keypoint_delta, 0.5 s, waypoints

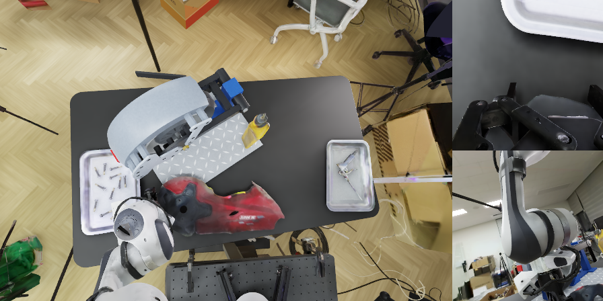R -156 885 -73, 2 100 2, -22 -2 97, 87. Camera 904, 13 98 17, 99 -13 0

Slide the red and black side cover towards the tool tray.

R572492477505498497490502493
